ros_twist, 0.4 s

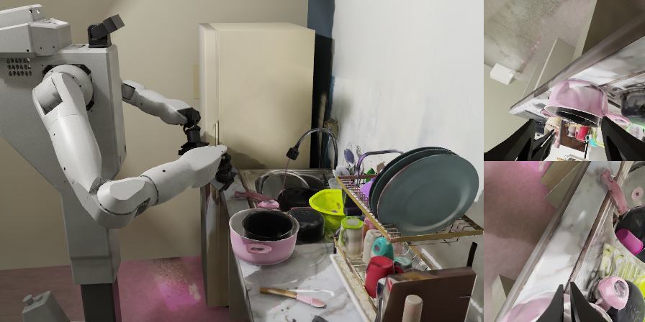R 509 -61 207, 10 62 -78, 74 47 48, 6. L 411 162 216, 15 -62 -77, 80 53 -27, 57. Base. Head 0 62. Camera 447 -1691 906, 7 94 -34, 100 -8 0

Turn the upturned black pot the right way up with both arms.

right_twist: {linear: {x: 0.000, y: 0.000, z: 0.000}, angular: {x: 0.00, y: 0.00, z: 0.00}}
right_gripper: {position: 0.006}
left_twist: {linear: {x: 0.000, y: 0.000, z: 0.000}, angular: {x: 0.00, y: 0.00, z: 0.00}}
left_gripper: {position: 0.059}
cmd_vel: {linear: {x: 0.051, y: 0.001}, angular: {z: -0.016}}
head: {pan: 0.00, tilt: 0.00}
